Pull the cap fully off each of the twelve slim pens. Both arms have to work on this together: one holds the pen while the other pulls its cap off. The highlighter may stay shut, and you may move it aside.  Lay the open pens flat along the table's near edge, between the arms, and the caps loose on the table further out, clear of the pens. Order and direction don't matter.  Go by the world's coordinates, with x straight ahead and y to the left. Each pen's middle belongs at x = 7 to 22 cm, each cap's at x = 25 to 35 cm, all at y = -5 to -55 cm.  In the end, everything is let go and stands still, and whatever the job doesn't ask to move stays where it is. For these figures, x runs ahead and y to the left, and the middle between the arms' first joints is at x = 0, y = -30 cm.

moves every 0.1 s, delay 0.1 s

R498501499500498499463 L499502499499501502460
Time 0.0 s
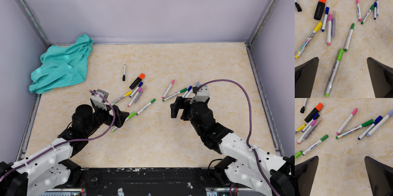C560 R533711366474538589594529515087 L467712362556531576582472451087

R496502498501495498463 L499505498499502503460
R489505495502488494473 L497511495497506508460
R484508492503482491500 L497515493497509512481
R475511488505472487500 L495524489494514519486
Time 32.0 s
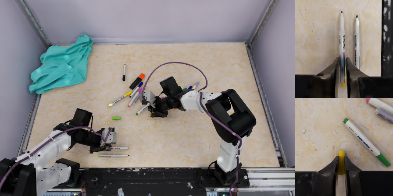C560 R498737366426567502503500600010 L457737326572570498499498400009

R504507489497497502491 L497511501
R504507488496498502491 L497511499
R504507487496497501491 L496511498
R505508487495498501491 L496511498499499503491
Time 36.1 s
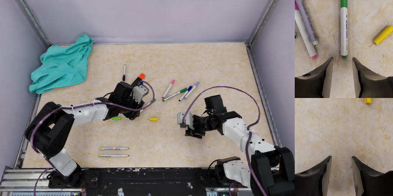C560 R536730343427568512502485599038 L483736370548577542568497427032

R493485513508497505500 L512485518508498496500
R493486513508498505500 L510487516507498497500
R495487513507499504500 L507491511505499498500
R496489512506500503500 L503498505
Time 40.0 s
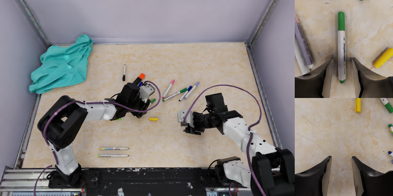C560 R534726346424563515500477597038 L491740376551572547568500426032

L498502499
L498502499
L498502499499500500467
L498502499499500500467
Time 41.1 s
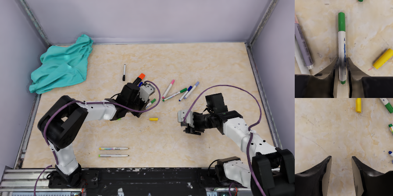C560 R534726346424563515500477597038 L491740376552572547568499426012

L506439497501505498490
L514431492500512495490
L520431483498519494490
L526447466494530493490
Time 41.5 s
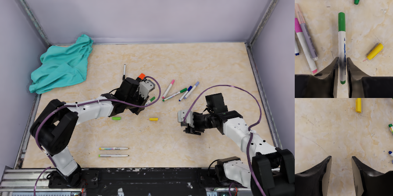C560 R534726346424563515500477597038 L491730375552574543566498425012

L530463452491538493490
L532479442488543493490
L534486438488546492490
L533493446489542491490
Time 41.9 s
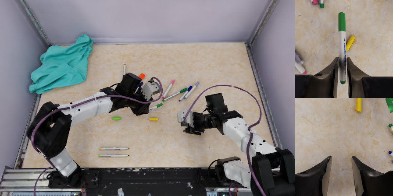C560 R534726346424563515500477597038 L498723363563575519542488410012

L529501452490538492490
R496500500 L522505464492529492490
R492501500 L518502474495522492490
R482500501 L515493486498515492490
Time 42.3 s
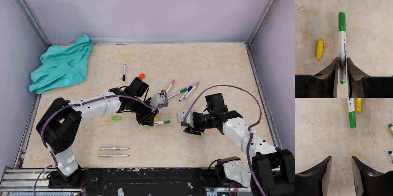C560 R534726346424564515500478598038 L503729351566574490513476404012

R473500503 L514487492500511492490
R467498506 L512484495501508493490
R465498509501504501500 L512483496501506493490
R471499512501505501500 L511483496500505493490
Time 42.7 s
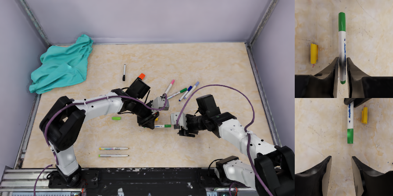C560 R526727343424564511496479598038 L504731349567573485506475403012

R476498513501506501500 L511483496500505494490
R485497514502506501500 L510484498500505494490
R491495514503505501500 L508487499501503495490
R494495511503503501500 L507490501501502496490
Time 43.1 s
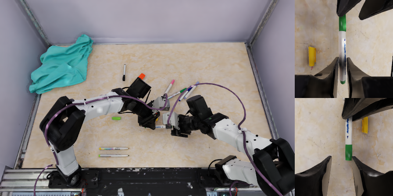C560 R520728344425565511497480598038 L505729348568572483503474404012

R495495510503502501500 L503495500
R495495509503501501500 L501496502
R494495509503501502500 L500498502
R495495508503501502500 L500498502
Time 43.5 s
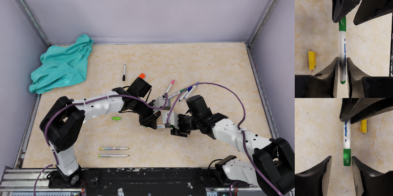C560 R520728345425565513499480598038 L507727347570569481500473404012

R496495507 L500498502
R497495506 L500498502
R498496504 L500498502
R499497502 L500498502
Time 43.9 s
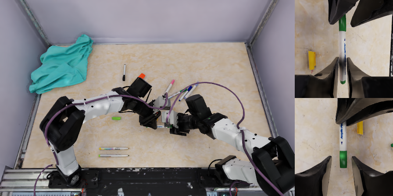C560 R519727346424564515501478598038 L507727347570569481500473404012

R499498501 L500498502
L500499502
hold
L499501501
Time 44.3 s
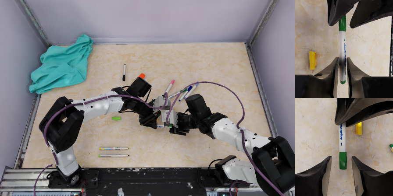C560 R519727346424563515501478597038 L507726348570569481500474403012

L499501501
L499502501
L499501501
hold
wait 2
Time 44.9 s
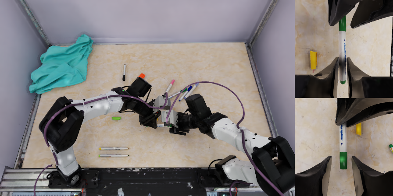C560 R519727347424563515501478597038 L507726348570569482500475403012

hold
R500500501500500500490
R499500503500500500490
R499500503499500500464
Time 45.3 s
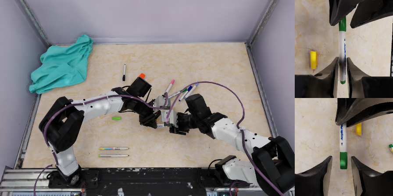C560 R519727347424563515501478597033 L507726348570569482500475403012

R499500502499500499471
R500500501500500500482
R501500499500500500490
R501500499500500500490
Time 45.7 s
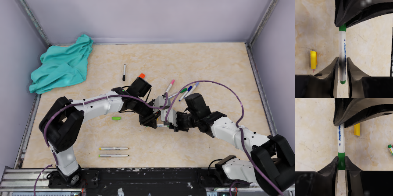C560 R518726347424564515501478597011 L507726348570569482500475403012

R501501499500500500490
R508500499 L492501500
R515500499 L485501500
R523500499 L477501499
R529501497 L470503497
R536506494497500496490 L460509494496500503490
R542512492496501494490 L451516492494499506490
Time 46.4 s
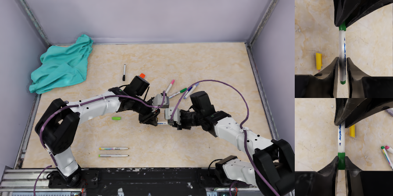C560 R520722349419557516500473596011 L508722350575565485497482402012

R537518492492502491490 L450519483493499510490
R531525493489504488490 L449521474491497514490
R521531502484507485490 L449529454493495518490
R513534512481508483490 L451534437496494519490
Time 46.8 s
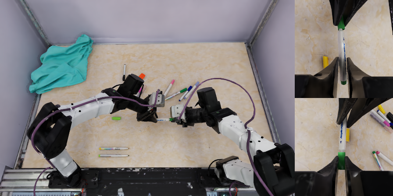C560 R523719350416553513497473596012 L504718349579561488494488401012

R490521522482503490490 L473532429505497512490
R475509530484501496490 L491528432511498506490
R474515526484501498490 L497530452512496503490
R477525520484502499490 L499532470511493502490
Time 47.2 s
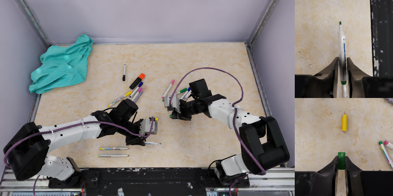C560 R520725359423564507499488599011 L494726325570570488493490401012

R485530510487502499490 L501529488508492501490
R488529506491501500490 L501526496506492500490
R492522503495500501490 L502522502504493500490
R494517503 L501523504502494500490
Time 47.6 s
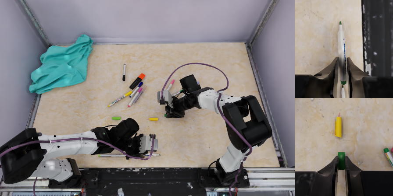C560 R516735363425566500501502600011 L494733318570571495495498400012

R496513502 L500523504501496501490
R497511500 L498524502500497502490
R498508497 L497520501500497502490
R499507495 L497515501500498502490
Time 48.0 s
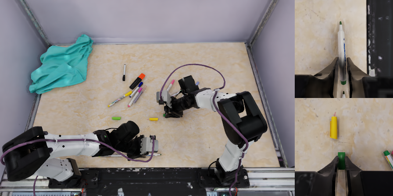C560 R515738365425566500501501600011 L495736319571570498498500400012

R499506493 L496513500499498502490
R500506492 L495514499499498503490
R500507491497500500490 L494514498498498504490
R500507491497500500490 L493515498498498504490
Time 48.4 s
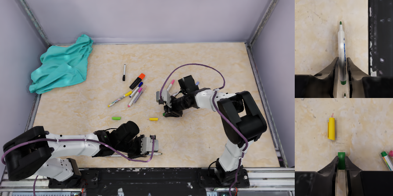C560 R515738366425566501501499600011 L496736319572569499498501400012

R501507491497499500490 L493514498498498504490
R501506492497499500490 L495509498
R501503495 L497504499
R500501496 L497504499
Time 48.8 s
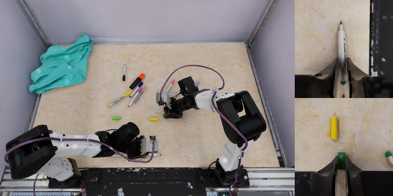C560 R515739365425566500501501600011 L495739319571570500500500400012

R500500497 L497504499
R500499498 L497504499
L496504499
L496503499
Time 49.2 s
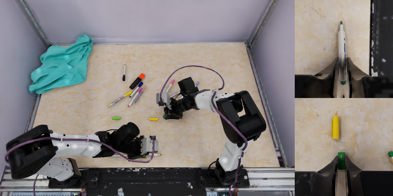C560 R515740364425566500501502600011 L495739319571570500500500400012

L496503498
L496503498
L496503498
L496503498
L496503498
L496503498
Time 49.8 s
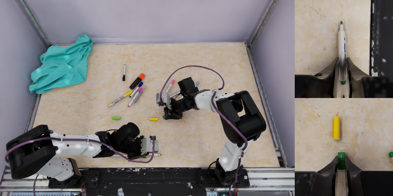C560 R515739364424565499501503600011 L495739319571570500500500400012

L497503498
L497503498
L497503498
L497503498
L497503498
R499499501500500500514 L497503498499501502514
R499499501500500500514 L497503498499501502512
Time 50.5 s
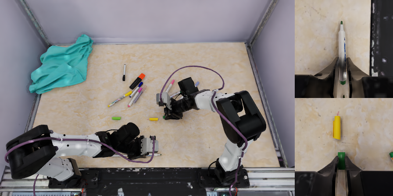C560 R515740363424566499500503600011 L495739319571571500500500400012

R500499501500500500513 L497502499499501501511
L504496502
L504497503
R499499501 L504497503
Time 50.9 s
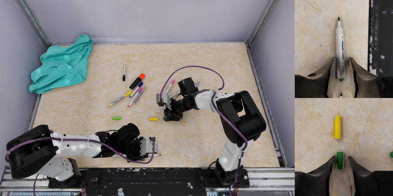C560 R515740363425566498500503600024 L493740318569573499500498400023

R499499502 L503497503
R497482507503500502500 L510477506503500495500
R495465512506501503500 L516457510505500491500
R498449508506500502500 L513444514505499491500
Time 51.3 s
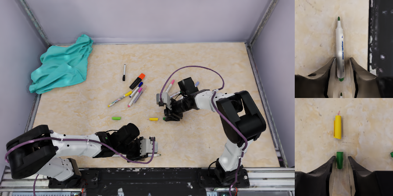C560 R515739363425566498500503600024 L493740318568573498500498400023

R501437501506500502500 L515432521506498489500
R513449485502501499500 L510437535506494488500
R522467469499500497500 L500451545505491490500
R535490451495500493514 L484467561504487492507
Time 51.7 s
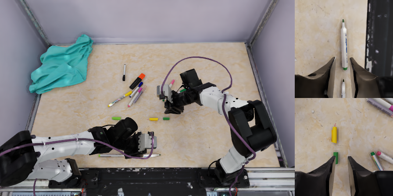C560 R514724365423563503500496600024 L492731319568573500502498400023

R544505439493501491514 L476473569504485492507
R545514439493501490511 L474470579506485490506
R540516447494501491500 L475468584508485490500
R530519464496500492500 L475469586509486490500
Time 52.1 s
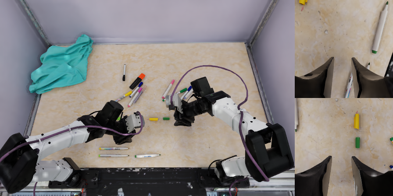C560 R525720349425566500500499600038 L477730339562577514528495404029

R523524475497500492500 L473471588509486491500
R516521485498500493500 L471476589510487492500
R511516492499501494500 L470480591511487493500
R509509497500501496500 L475488583512489493500
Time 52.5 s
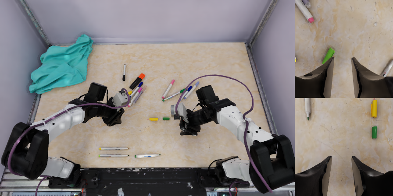C560 R530724341428569497499503600038 L463730361557578525548493413030

R508507499501502496500 L480493575513491494500
R507507499501502496500 L490494562514495494500
R507507498500502496500 L497491556516497493500
R506506499500501497500 L503482549518500493500
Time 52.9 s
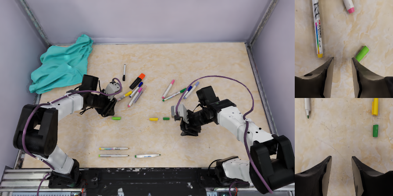C560 R531724341428570498499503600038 L454738373552581528559490420030

R504504500 L506474545519501493500
R502502501 L508470541519502493500
L508470539518502493500
L508470537517502493500
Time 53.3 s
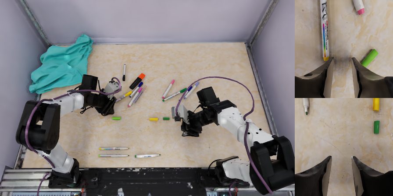C560 R532725341430571499500502600038 L453740375552580530560490421030

L508470536517502493500
L507473534516502494500
L506479526513501496500
L505485516509501497500
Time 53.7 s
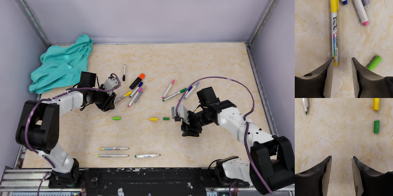C560 R532725341430571499500502600038 L454735381555575536559495420030

L503491509506500499500
L501494505503500499500
L500495502
L500497500
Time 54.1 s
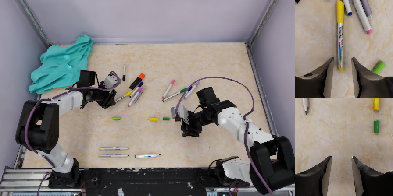C560 R532726341430572498500502600038 L455733384557572540558498419030

L499497500
L499499499
hold
hold
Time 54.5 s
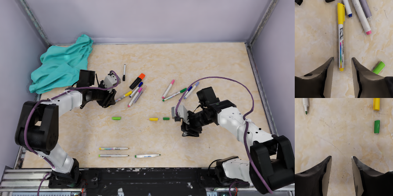C560 R532726341430572498500502600038 L455732385557571540558499419030

L499501499
hold
L499501499
L499501499
L499502498
L500502498
L500502498
L500502498
L504503502
L509505507
L511510508
L510517508
L508525503
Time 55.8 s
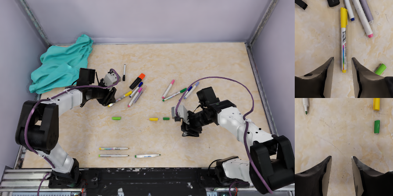C560 R532726341430572498500502600038 L456731387558570541559500419030

L506527502
L504525502
L503525500
L503524497
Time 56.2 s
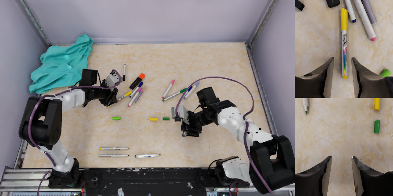C560 R532726341430572498500502600038 L457735388558570541558499419030

L502524495
L502521494498499502500
L502519493498499502500
L502518492497499502500
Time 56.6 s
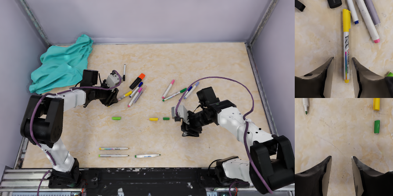C560 R532726341430572498500502600038 L457737389558570542559500419030

L502518492497499502500
L502517493497499502500
L501516493497499502500
L500511495
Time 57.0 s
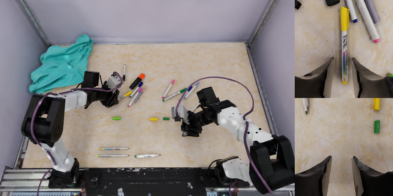C560 R532726341430572498500502600038 L457739388557571541559500419030

L499504499
L499503498
L499503498
L499503498
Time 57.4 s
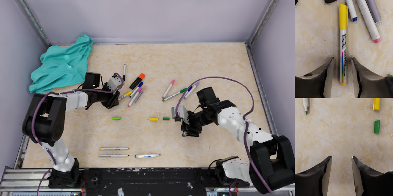C560 R532726341430571498500503600038 L458740388557571542559500420030

L499503498
L499503498
L499503498
L499503498
L499503498
L499503498
L499503498
L499503498499500500470
L499503498499500500470
L499503498499500500480
L498503498499500501491
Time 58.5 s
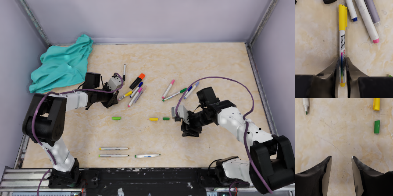C560 R532726341430571498500503600038 L458740388557571542559499419009

L498503498499500501491
L498503498499500501491
L498484501500500501491
L499465503501500500491
L500452499501502500491
L502439494501504500491
R496500500501500500500 L508431484501511498491
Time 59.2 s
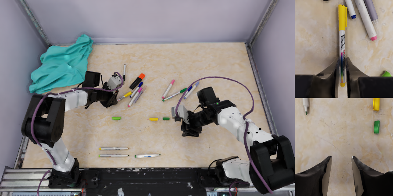C560 R532726341430571498500502600038 L457739386556573539560497420009

R491500501502500500500 L513429475500516496491
R477500504505500501500 L520444454496525494491
R464501507508501502500 L525460435491532492491
R445502513513502504500 L528476423488537491491
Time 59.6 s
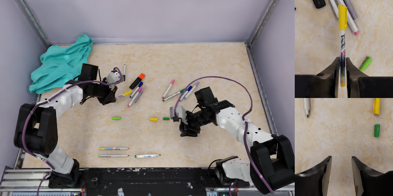C560 R528725341429570497498501600038 L459725379559575529550495413009

R432504518517504504500 L529483419487539490491
R432504521517506505500 L526489429490535489491
R437502526517508505500 L523494438492530489491
R451500527515511505500 L517499453494522490491
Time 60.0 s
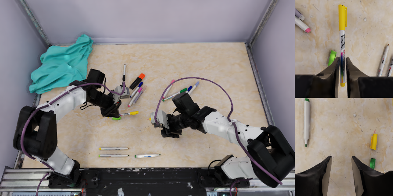C560 R509726340427568499491491599038 L465726358565576497519480404009

R459497526514510505500 L513500465496516490491
R461493523511509505500 L511495480498510491491
R461490521510508505500 L510491489499506491491
R458488519508507504500 L510488494499504492491
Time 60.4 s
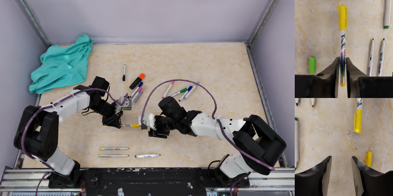C560 R497729342426567506494485599038 L467729349566574485505476403009

R458489516507507504500 L509487495499503492491
R464490514506507503500 L509488495499502493491
R472492513506507503500 L509487495499502493491
R483492512505506503500 L508488496499502493491
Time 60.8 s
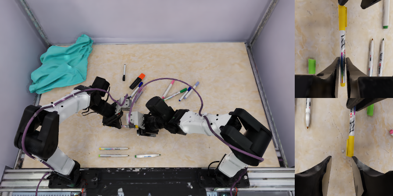C560 R487729344426567508495482598038 L467729348566573483503475403009

R487491510505505504500 L508488497500502493491
R491491510505505504500 L505490499500501495491
R492492510505505504500 L502492501
R492492510505504503500 L501494503
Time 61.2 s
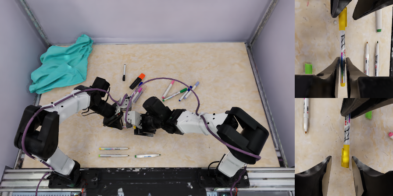C560 R485728345426567509496482598038 L469727347570569480500473404009

R493492509505504503500 L500495504
R494493508505504503500 L499497505
R495495506504503502500 L499498505
R497497504502502502500 L499499504
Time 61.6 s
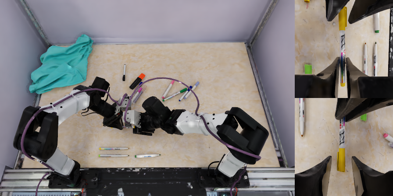C560 R483727346425565513499479598038 L470726347571568481499473404009

L499500503
hold
R502502499
R502502498
